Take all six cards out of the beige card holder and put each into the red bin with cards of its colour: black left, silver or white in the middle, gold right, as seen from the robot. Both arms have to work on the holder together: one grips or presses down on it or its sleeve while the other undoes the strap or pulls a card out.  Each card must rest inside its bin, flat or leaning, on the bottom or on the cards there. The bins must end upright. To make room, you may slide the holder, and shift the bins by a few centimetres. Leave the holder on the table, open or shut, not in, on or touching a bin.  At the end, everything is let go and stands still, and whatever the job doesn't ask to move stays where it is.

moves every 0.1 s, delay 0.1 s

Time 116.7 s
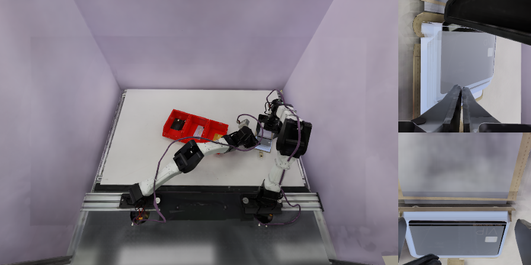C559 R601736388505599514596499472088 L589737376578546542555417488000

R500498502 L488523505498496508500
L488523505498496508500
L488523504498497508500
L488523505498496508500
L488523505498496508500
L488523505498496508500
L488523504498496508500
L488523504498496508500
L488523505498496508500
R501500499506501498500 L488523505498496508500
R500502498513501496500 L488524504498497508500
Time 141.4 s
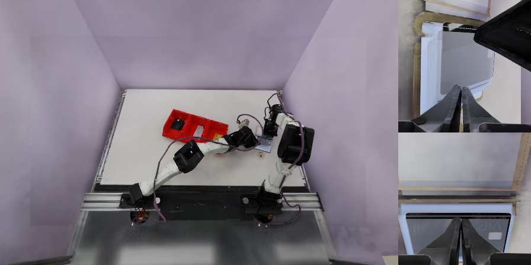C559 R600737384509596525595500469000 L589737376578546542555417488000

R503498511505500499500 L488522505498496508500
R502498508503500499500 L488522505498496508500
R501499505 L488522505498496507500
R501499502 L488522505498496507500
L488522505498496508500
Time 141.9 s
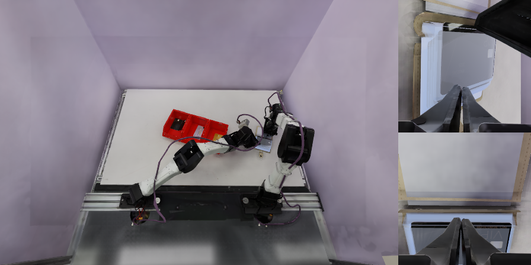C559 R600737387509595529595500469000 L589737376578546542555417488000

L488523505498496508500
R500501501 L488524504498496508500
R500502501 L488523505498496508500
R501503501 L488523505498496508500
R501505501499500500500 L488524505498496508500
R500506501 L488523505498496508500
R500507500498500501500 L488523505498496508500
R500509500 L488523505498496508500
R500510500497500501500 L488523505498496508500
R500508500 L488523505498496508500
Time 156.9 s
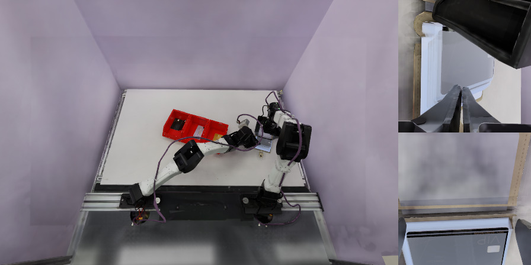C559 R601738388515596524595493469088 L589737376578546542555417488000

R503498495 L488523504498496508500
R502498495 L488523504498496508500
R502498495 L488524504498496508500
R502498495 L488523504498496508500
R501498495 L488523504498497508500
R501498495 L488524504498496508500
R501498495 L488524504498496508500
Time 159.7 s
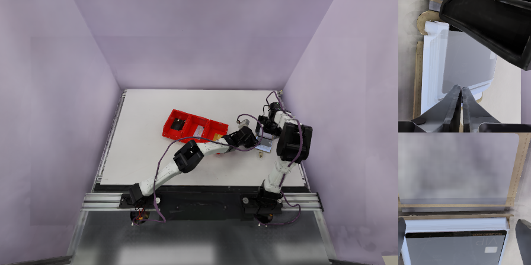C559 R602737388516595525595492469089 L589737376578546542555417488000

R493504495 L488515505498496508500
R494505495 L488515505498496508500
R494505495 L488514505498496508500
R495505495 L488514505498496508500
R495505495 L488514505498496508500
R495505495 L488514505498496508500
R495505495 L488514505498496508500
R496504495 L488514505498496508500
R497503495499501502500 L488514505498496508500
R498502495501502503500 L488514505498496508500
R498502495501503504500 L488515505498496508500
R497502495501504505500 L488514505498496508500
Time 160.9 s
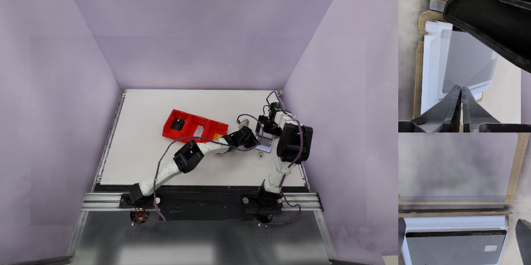C559 R602736388516595527595492469089 L589737376578546542555417488000

R497503495501505506500 L488514505498496507500
R497505495500506506500 L488514505498496507500
R497505495500506507500 L488514505498496508500
R497505496500506507500 L488515505498496508500
R496505496501506507500 L488514505498496508500
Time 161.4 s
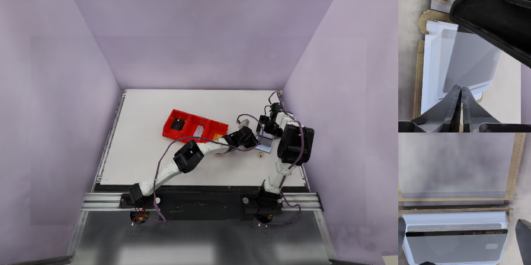C559 R602735387515595528593496465089 L589737376578546542555417488000

R496505496500505506500 L488514505498496507500
R496504497500504505500 L488514505498496508500
R496505497500502504500 L488515505498496508500
R496505497500502504500 L488514505498496507500
R496505498500502504500 L488514505498496508500
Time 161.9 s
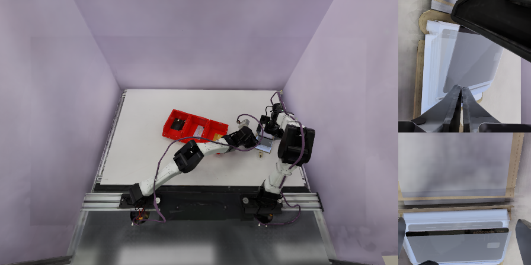C559 R602735386514595528592498461089 L589737376578546542555417488000

R496505498499501504500 L488514505498496508500
R497505498499501503500 L488514505498496507500
R497505498499501503500 L488514505498496507500
R497504498 L488514505498496508500
R497504499 L488515505498496508500
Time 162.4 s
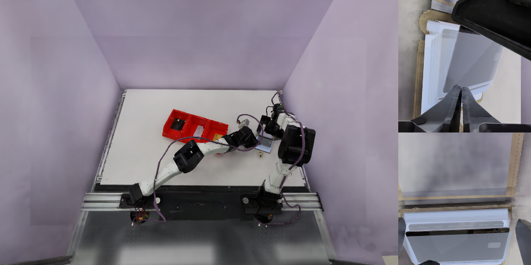C559 R602736386513595528592500460089 L589737376578546542555417488000

R497504499 L488514505498496507500
R497504499 L488514505498496507500
R497503499 L488515505498496508500
R497503499 L488514505498496508500
R496503499 L488514505498496508500
R496503499499499501494 L488515505498496507500
R496503500499499501494 L488514505498496507500
R496503500499499501495 L488514505498496508500
R499503499 L488515505498496508500
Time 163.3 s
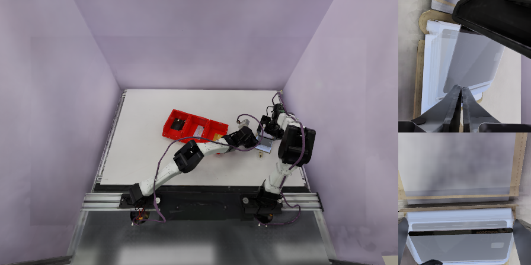C559 R602736386511595529591502459084 L589737376578546542555417488000

R499503499 L488514505498496507500
R499503499 L488514505498496507500
R499503499 L488514505498496507500
R499503499 L488514505498496508500
R499503499 L488514505498496508500
R499503499 L488514505498496507500
R498503499 L488515505498496508500
R498503499 L488514505498496508500
R497503499 L488514505498496507500
R497503500 L488514505498496507500
R496503500 L488514505498496508500
R496503500499498499500 L488515505498496508500
R496503500 L488514505498496507500
R495503500499497500500 L488514505498496507500
R495503500499497500500 L488514505498496507500
R495503500499497500500 L488515505498496508500
R495503500499497499500 L488515505498496508500
R495503500499497499500 L488514505498496508500
R495503500499497500500 L488514505498496507500
R495503500499497500500 L488514505498496507500
R495503500499497500500 L488515505498496508500
R495502500499497500500 L488515505498496508500
R494502500499497500500 L488514505498496507500
R493502501499497500500 L488514505498496507500
R492502501499497500500 L488514505498496508500
R491502501499497500500 L488515505498496507500
R490502502499497500500 L488514505498496507500
R490502502499497500500 L488514505498496507500
R490502502499497501500 L488514505498496507500
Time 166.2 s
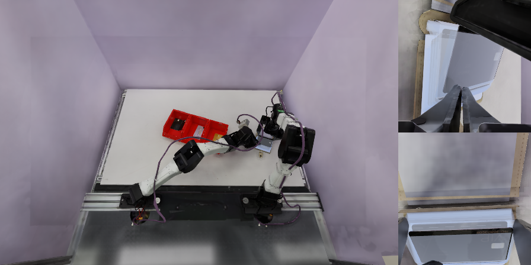C559 R601736386512595528591500460084 L589737376578546542555417488000

R490502501 L488514505498496507500
R490501501500497502500 L488514505498496508500
R490501501500498502500 L488514505498496507500
R490501501500497502500 L488514505498496507500
R491501501 L488514505498496508500
R491501501 L488515505498496508500
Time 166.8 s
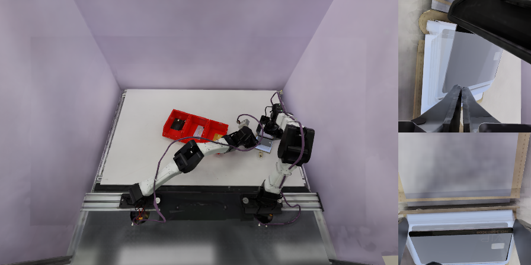C559 R601736386513595528592499460084 L589737376578546542555417488000

R491501501 L488514505498496507500
R491501501500498502504 L488514505498496507500
R491501501 L488514505498496507500
R490500501 L488514505498496507500
R493497509503500501500 L488514505498496508500
R493497509504500501500 L488514505498496508500
R494496509504500501500 L488514505498496507500
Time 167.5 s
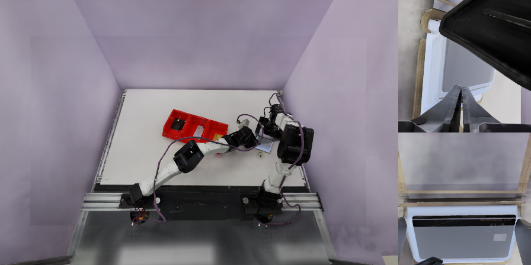C559 R600737385513596525592498462088 L589737376578546542555417488000

R495496508504500501500 L488514505498496507500
R496496508504500501500 L488514505498496508500
R497496508504501501500 L488515505498496508500
R502494514507502500500 L488514505498496508500
R503494515507503500500 L488514505498496507500
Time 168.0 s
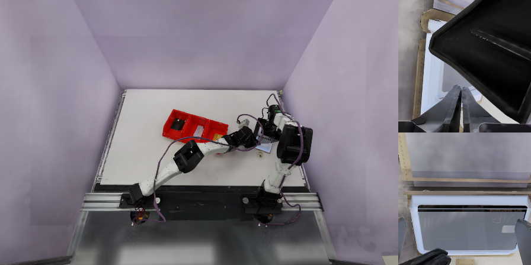C559 R597737383511597522593497464088 L589737376578546542555417488000

R503494515507502500500 L488514505498496507500
R503494514507502500500 L488514505498496508500
R503494514506501500500 L488514505498496508500
R503495513506501500500 L488515505498496508500
R503495513506500500500 L488514505498496507500
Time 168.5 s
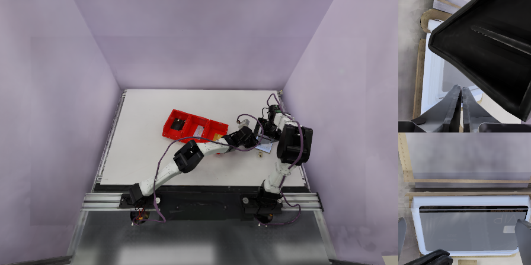C559 R597737383511597522593498462088 L589737376578546542555417488000

R503495512506500500500 L488514505498496507500
R502495511505500500500 L488515505498496507500
R502495510505500500500 L488515505498497508500
R503495509504500499500 L488514505498496507500
R503495508504500499500 L488514505498497507500
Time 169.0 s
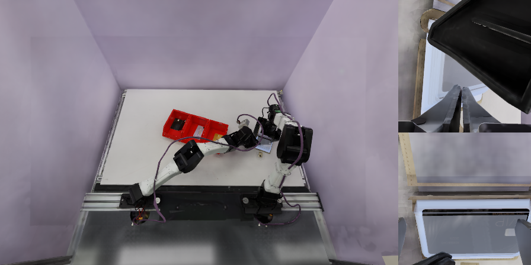C559 R597737384511596524592499462088 L589737376578546542555417488000

R503496507503500499500 L488514505498496507500
R503496505 L488514505498496507500
R504497501 L488514505498496507500
R504497498 L488514505498497507500
R504497497 L488514505498496507500
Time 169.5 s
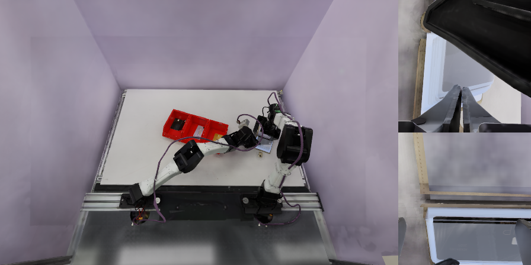C559 R596737387509595528593502462088 L589737376578546542555417488000

R504497498 L488514505498496507500
R506496495498500497500 L488514505498496507500
R508495492497499497500 L488514505498496507500
R506497491497499498500 L488514505498497507500
R506497492497498498500 L488514505498496507500
R506496494498498498500 L488514505498497507500
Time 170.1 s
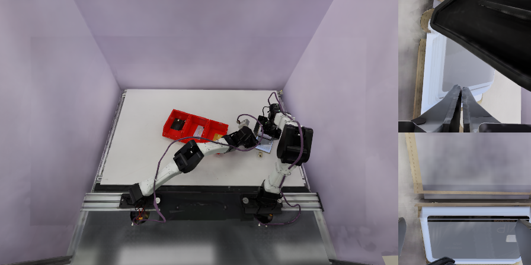C559 R598736386511596527592500462088 L589737376578546542555417488000

R507497498498497497500 L488514505498497507500
R507497501498497497500 L488514505498496507500
R507498504498496496500 L488514505498497507500
R507502504497496497500 L488514505498497507500
R505506499496497497500 L488514505498497507500
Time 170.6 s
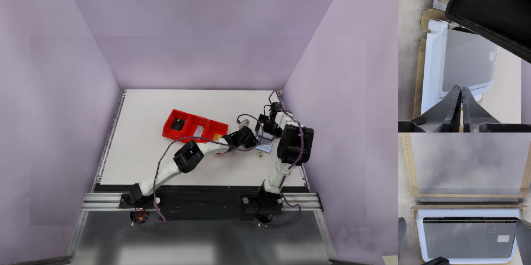C559 R600734388513595529593498463088 L589737376578546542555417488000

R503510495495497499500 L488514505498497507500
R501511492494498499500 L488514505498496507500
R501510493495498500500 L488514505498496507500
R500510493495498500500 L488514505498496507500
R500510493495498500500 L488514505498497507500
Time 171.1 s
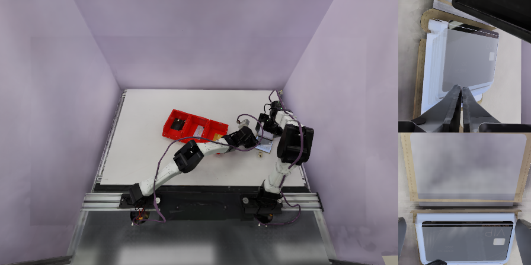C559 R601734389514595529593497464088 L589737376578546542555417488000

R500509494495498500500 L488514505498497507500
R500506495497499500500 L488514505498496507500
R501502498 L488514505498496507500
L488514505498496507500
L488514505498497507500
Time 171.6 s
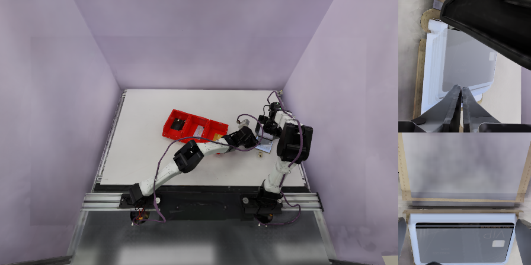C559 R601736387514596525594496466088 L589737376578546542555417488000

L488514505498497507500
L488514505498496507500
L488514505498496507500
L488514505498496507500
L488514505498496507500
L488514505498496507500
L488514505498496507500
L488514505498496507500
L488514505498496507500
L488514505498497507500
L488514505498496507500
L488514505498496507500
L488514505498496507500
R501499500 L488514505498497507500
R502499500 L488514505498497507500
R503499500 L488514505498496507500
R504499500 L488514505498496507500
R502499500 L488514505498497507500
L488514505498497507500
L488514505498496507500
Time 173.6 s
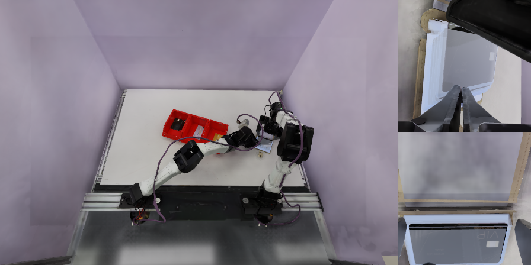C559 R602736387514596525593496464088 L589737376578546542555417488000

L488514505498496507500
L488514505498496507500
L488514505498497507500
L488514505498497507500
L488514505498496507500
R500501501 L488514505498496507500
R499502501499500500500 L488514505498496507500
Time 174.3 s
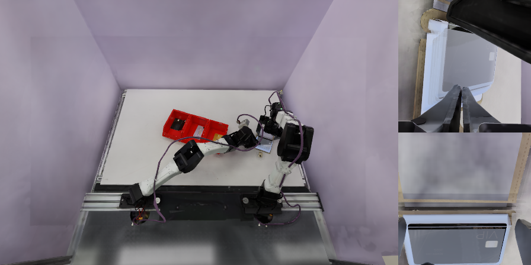C559 R602736387514596525594495465088 L589737376578546542555417488000

R499503501 L488514505498497507500
R499504501 L488514505498497507500
R500505501 L488514505498497507500
R500506501498500501500 L488514505498496507500
R500506501 L488514505498496507500
R500506501 L488514505498496507500
R499507500 L488514505498496507500
R499507499 L488514505498497507500
R499507499 L488514505498497507500
R499506499 L488514505498496507500
R499503499 L488514505498496507500
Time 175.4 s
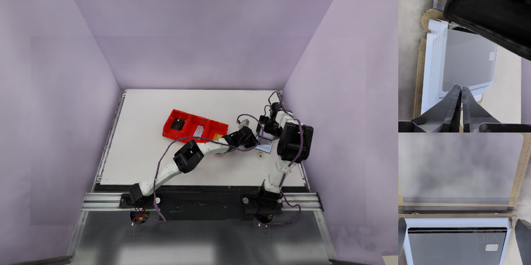C559 R602737387514596524594495465088 L589737376578546542555417488000

L488514505498496507500
L488514505498496507500
L488514505498497507500
R499500498 L488514505498497507500
R499500498 L488514505498497507500
R499500497 L488514505498496507500
R499500497 L488514505498496507500
R499500497 L488514505498496507500
R499500497 L488514505498497507500
R499500497 L488514505498497507500
R499500497 L488514505498496507500
R499500497 L488514505498496507500
R499500497 L488514505498497507500
R499500497 L488514505498496507500
R500500497 L488514505498496507500
R500499497 L488514505498496507500
R500499498 L488514505498496507500
R500499499 L488514505498497507500
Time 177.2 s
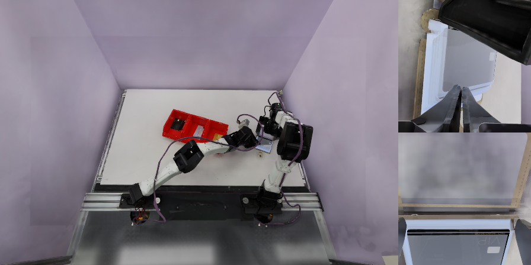C559 R602738387513596523594496465088 L589737376578546542555417488000

R500499499 L488514505498496507500
L488514505498496507500
L488514505498496507500
L488514505498496507500
L488514505498497507500
L488514505498496507500
L488514505498497507500
L488514505498497507500
R501499499 L488514505498496507500
R502499498 L488514505498496507500
R503499498 L488514505498496507500
R503499498 L488514505498496507500
R504500499 L488514505498496507500
R505500499 L488514505498497507500
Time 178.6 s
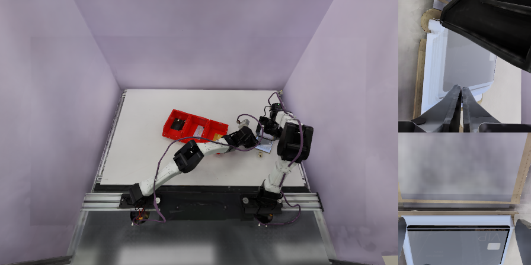C559 R602738386513596523594496465088 L589737376578546542555417488000

R505500499 L488514505498497507500
R505500499 L488514505498497507500
R505500500 L488514505498496507500
R505501500 L488514505498496507500
R505501500 L488514505498496507500
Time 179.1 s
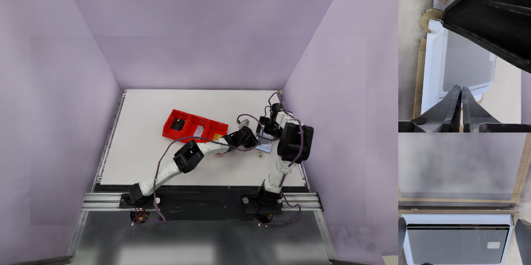C559 R602738386512597523594497465088 L589737376578546542555417488000

R505501500 L488514505498496507500
R504501500 L488514505498496507500
R504501500 L488514505498497507500
R504501500 L488514505498497507500
R504501500 L488514505498496507500
R504501500 L488514505498496507500
R504500500 L488514505498496507500
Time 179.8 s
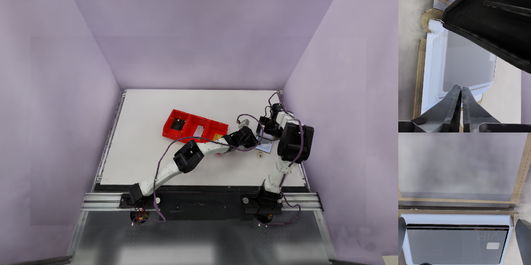C559 R602738386511597523594497466088 L589737376578546542555417488000

R503500500 L488514505498496507500
R503500500 L488514505498497507500
R503500500 L488514505498496507500
R503500500 L488514505498496507500
R503500500 L488514505498496507500
R503500500 L488515505498496508500
R503500500 L488514505498496507500
R502500500 L488514505498497507500
R502500500 L488514505498497507500
R502500500 L488514505498496507500
L488514505498496507500
L488514505498497507500
L488514505498496507500
R502499500 L488514505498497507500
R501498501 L488514505498497507500
R501497500 L488514505498496507500
R501496501 L488514505498496507500
R501496500500502500500 L488514505498497507500
R501496500 L488514505498497507500
R501495500501503501500 L488514505498497507500
R501495499501504502500 L488514505498496507500
R501495499501505503500 L488514505498496507500
R500495499501506503500 L488514505498496507500
R497495499501505504500 L489514505498497507500
